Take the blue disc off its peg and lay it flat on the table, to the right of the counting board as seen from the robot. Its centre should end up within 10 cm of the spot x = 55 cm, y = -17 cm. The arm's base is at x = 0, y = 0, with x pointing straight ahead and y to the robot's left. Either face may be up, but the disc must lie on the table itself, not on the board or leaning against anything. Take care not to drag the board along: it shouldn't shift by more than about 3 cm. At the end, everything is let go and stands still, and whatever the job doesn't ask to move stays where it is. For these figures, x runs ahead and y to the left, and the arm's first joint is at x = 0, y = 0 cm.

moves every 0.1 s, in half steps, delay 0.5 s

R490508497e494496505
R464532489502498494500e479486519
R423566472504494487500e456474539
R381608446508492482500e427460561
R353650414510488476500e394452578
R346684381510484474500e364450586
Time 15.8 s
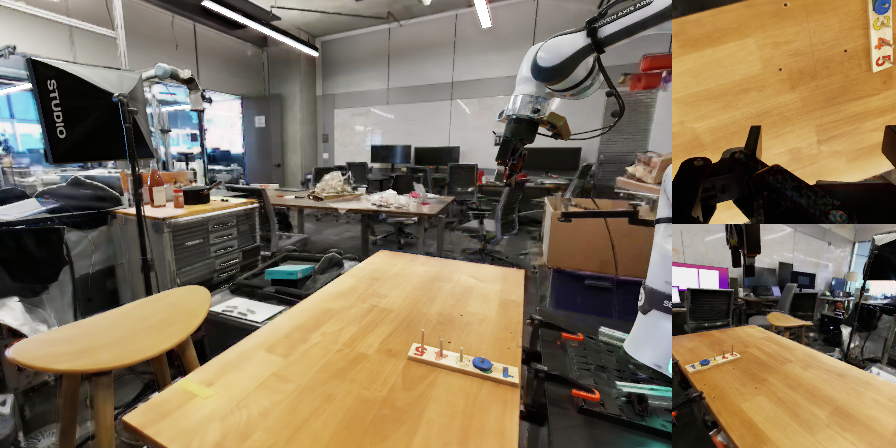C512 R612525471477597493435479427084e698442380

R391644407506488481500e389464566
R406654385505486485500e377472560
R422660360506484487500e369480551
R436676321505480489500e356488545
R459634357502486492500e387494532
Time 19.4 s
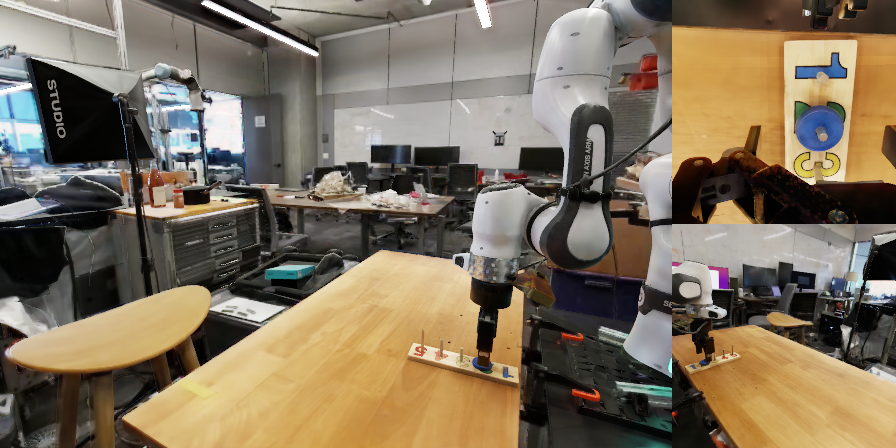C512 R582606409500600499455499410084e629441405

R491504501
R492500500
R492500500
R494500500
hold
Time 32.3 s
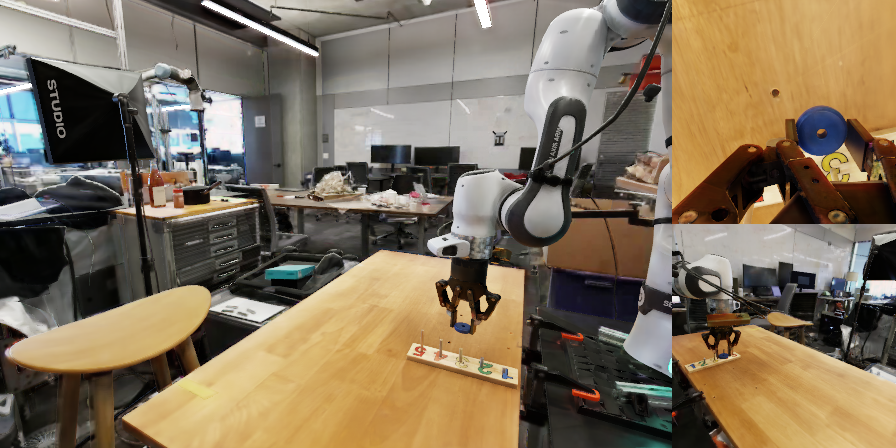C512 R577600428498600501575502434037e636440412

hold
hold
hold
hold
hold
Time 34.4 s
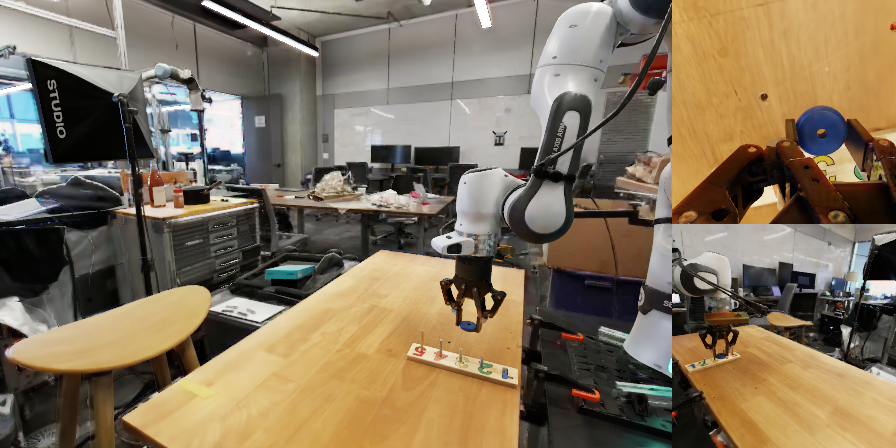C512 R580598428500600500576500435037e638438411

R484484591
R482490593
R480498592
R480502592
R479506594
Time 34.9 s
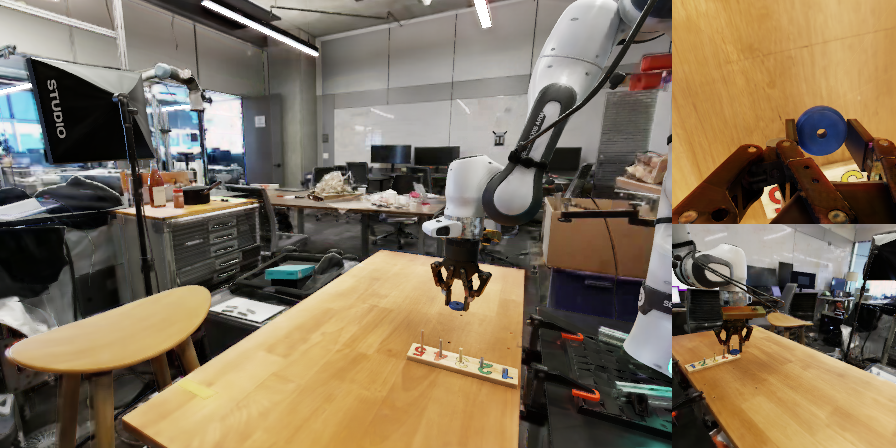C512 R578593441499600500576501435037e641437411

R479506594
R478508596
R478510596
R478512598
R478514598
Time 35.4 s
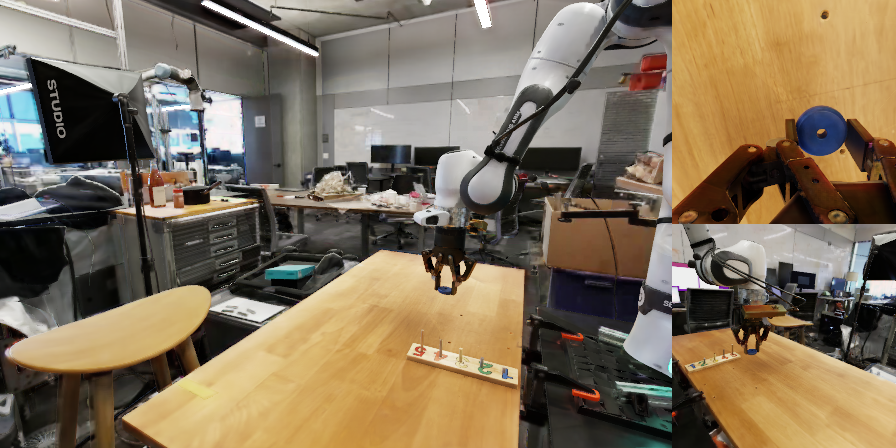C512 R575590459499600501576501435037e640439417

R478518598
R478524596
R478528596
R480540592
R480548590
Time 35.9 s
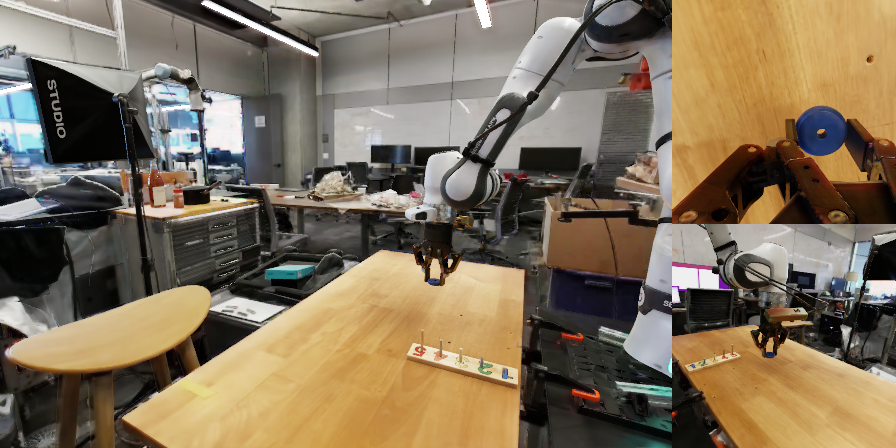C512 R573591476499600500575501434037e637443425

R483560574
R483562560
R486558546
R485540533
R488532526504496499490
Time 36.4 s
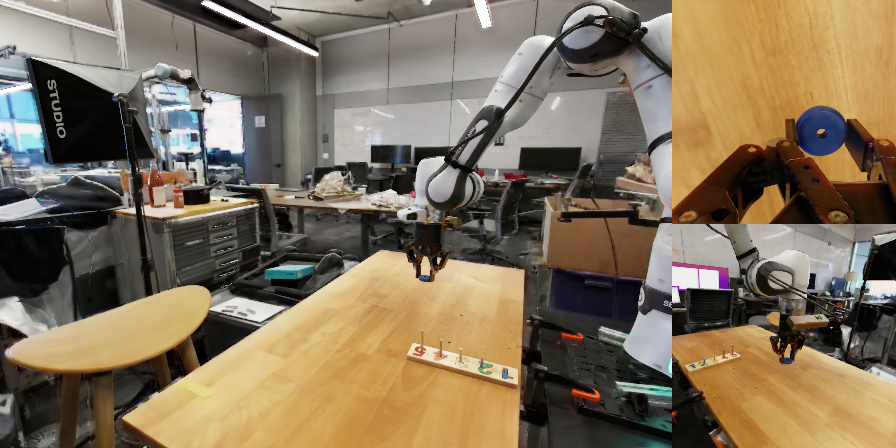C512 R570595492498600500575501434037e632449434

R489528522506496500490
R490526518506496500490
R493524517506496500490
R491522516504496499490
R491520516504496499490
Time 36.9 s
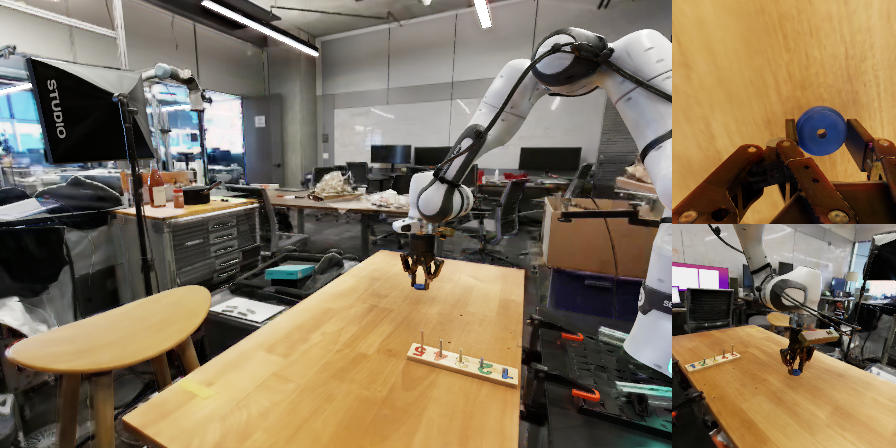C512 R569605499500600498575499434037e628457443

R490520518506496500490
R490518518506496500490
R493512517506498500490
R491508514506498500490
R491502514506498500490
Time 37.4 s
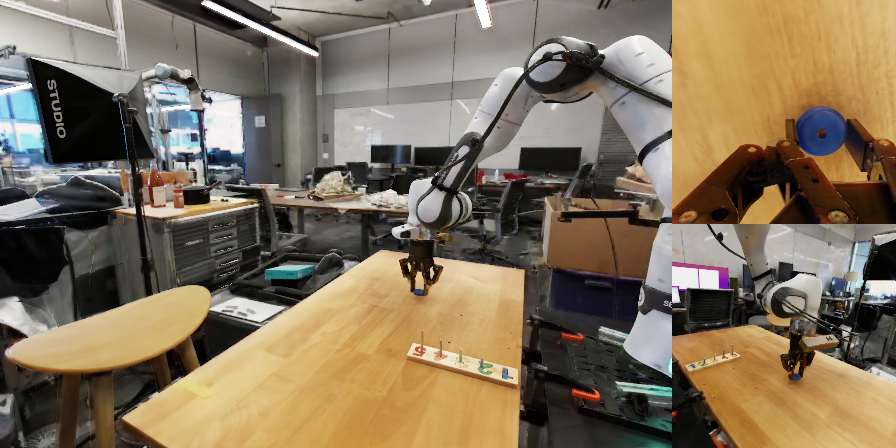C512 R569609500500600498576499434037e626460445

R491500514506498500490
R492498512504498499490
R492498512
R493500510
R494502506
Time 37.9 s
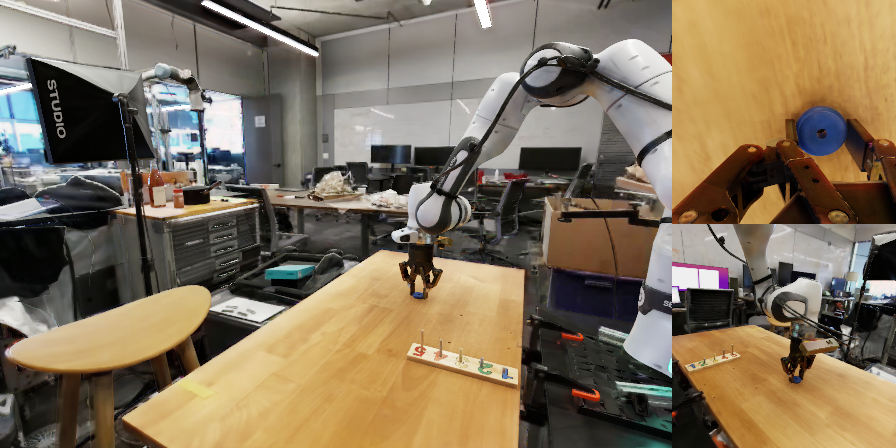C512 R569612500500600498576499435037e625462446

R497502503
hold
hold
hold
hold
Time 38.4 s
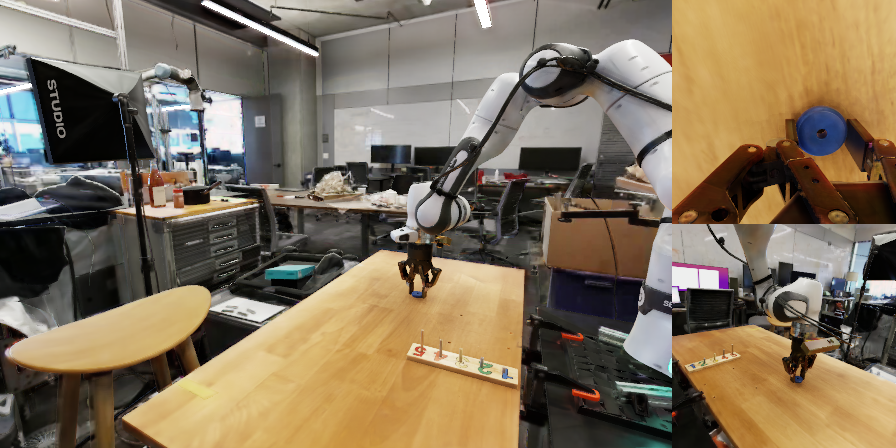C512 R568612502500600499577500436037e625462446

hold
R501492498500500500540
R501486498500500500540
R501474498500500500540
R501464498500498500538
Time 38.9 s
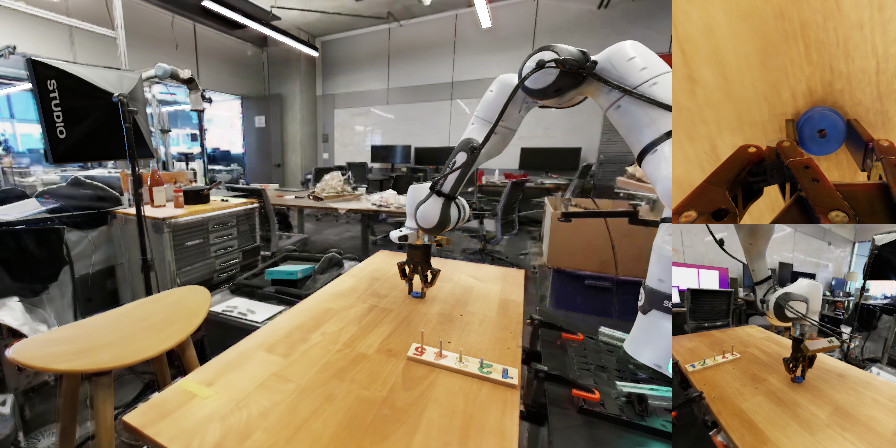C512 R568612502500600500576500435037e624462446

R504438495500498500529
R504416493500498500520
R510396488498498499511
R512384481
R516394476
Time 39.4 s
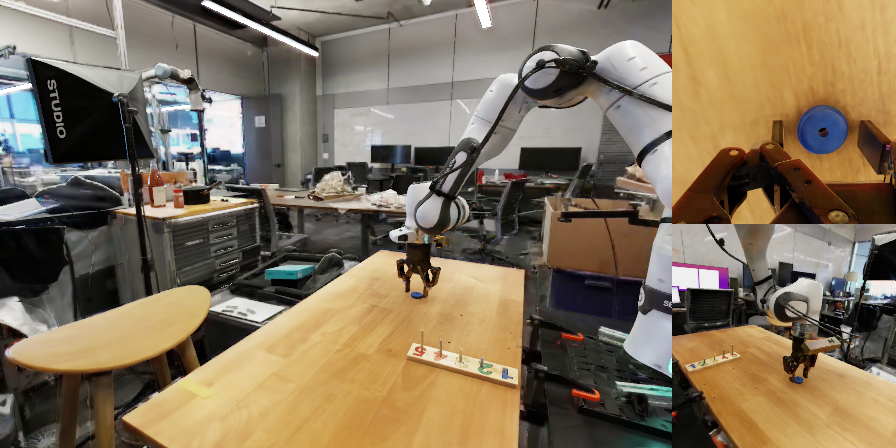C512 R568612503500600500576500435055e624462446

R520410471
R522442469494500498500
R524468470494500498500
R522484471492500500500
R519492472492500500500
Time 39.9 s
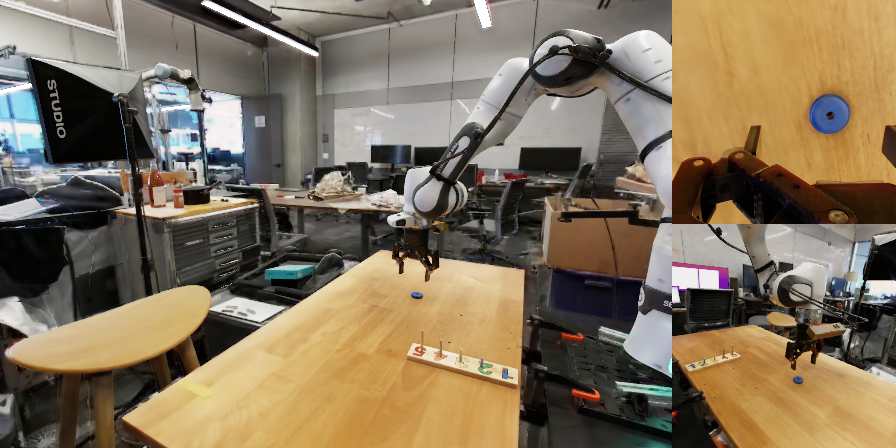C512 R565599506499600503576503435084e628457442

R516492476494500500500
R515490478494500500500
R513490479
R509488484
R505490491
